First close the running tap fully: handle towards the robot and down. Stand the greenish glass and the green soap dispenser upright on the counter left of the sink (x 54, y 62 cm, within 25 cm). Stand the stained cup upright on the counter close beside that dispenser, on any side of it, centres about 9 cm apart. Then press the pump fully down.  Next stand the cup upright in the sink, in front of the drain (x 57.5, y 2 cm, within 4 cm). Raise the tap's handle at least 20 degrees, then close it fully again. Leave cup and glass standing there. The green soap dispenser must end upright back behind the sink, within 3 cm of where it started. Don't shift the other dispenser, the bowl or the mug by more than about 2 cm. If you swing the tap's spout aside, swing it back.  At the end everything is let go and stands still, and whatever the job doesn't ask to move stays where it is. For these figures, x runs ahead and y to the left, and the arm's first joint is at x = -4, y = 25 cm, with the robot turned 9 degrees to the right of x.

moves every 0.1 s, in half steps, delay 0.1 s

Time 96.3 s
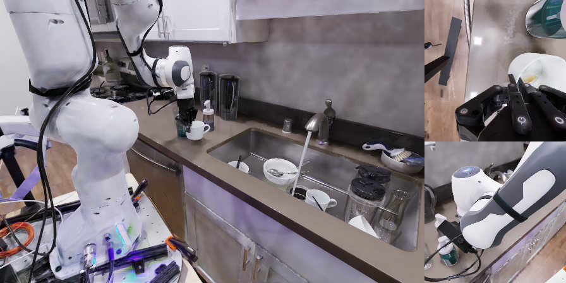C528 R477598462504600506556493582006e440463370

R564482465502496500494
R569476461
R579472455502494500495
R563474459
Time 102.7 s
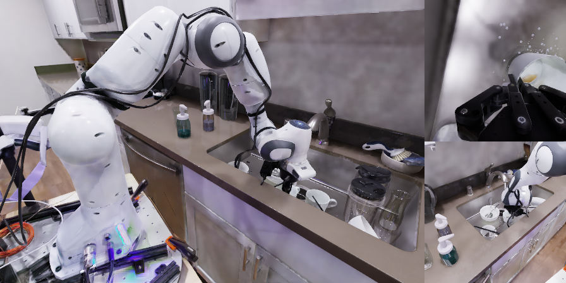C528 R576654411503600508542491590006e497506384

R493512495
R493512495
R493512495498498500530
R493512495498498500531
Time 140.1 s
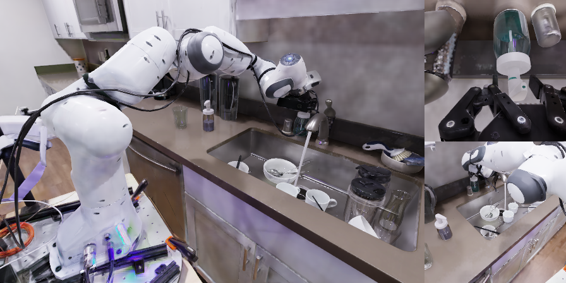C528 R617584492550572548430500572055e486517407

R494502499
R480482485
R466460470
R445430449
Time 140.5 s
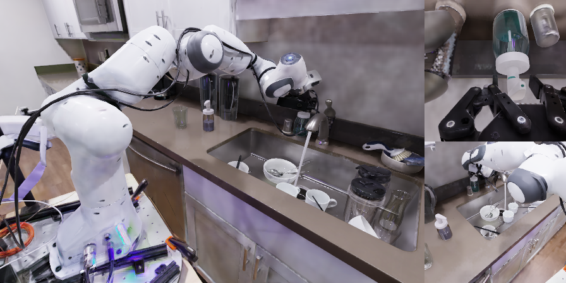C528 R616582491549572549430500571055e484512406

R429404433
R418398426
R413404423
R431438438
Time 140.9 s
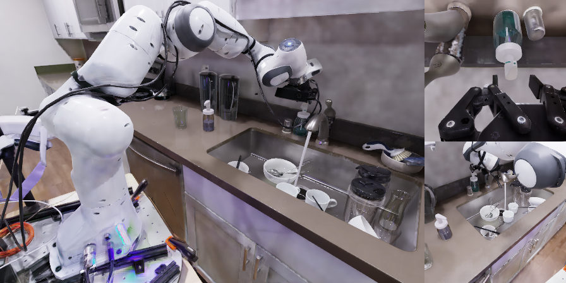C528 R608568484548572550429499570055e479498402

R454472454
R477496467497506496500
R495508476497506496500
R506508483497506494500
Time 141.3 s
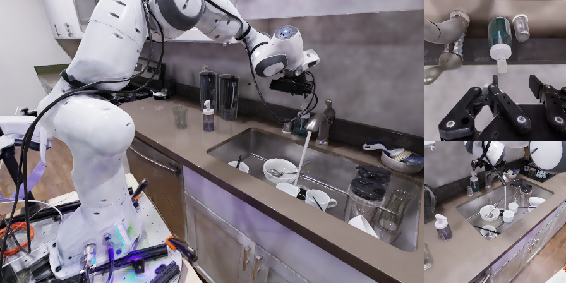C528 R601564480546573550428498569055e473489397

R510502487499506494500
R511496491499506494500
R507494495
R506496497
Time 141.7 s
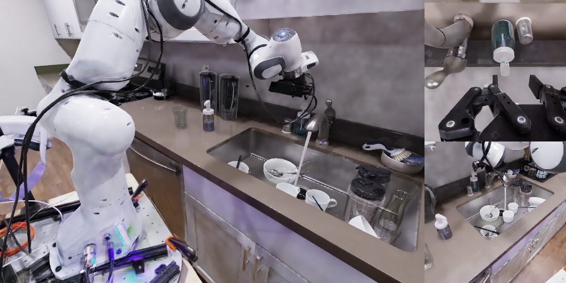C528 R602564479549572549430500571055e473488398

R504496499
hold
hold
hold
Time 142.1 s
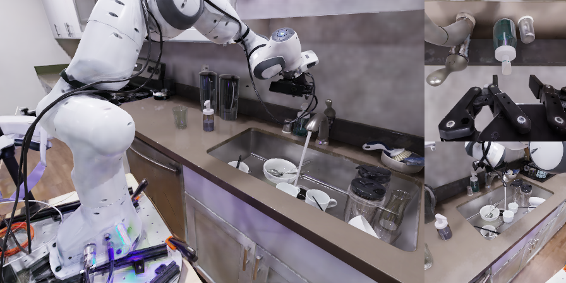C528 R603564478550572548430501571055e472488398

hold
hold
hold
hold
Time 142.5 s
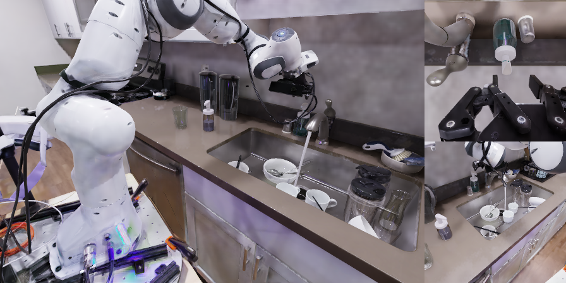C528 R603564478550572548430500572055e472488398

hold
hold
hold
hold
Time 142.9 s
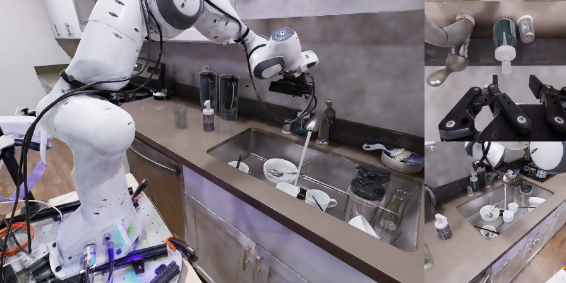C528 R603564478550572548430500572055e472488398

hold
hold
hold
hold
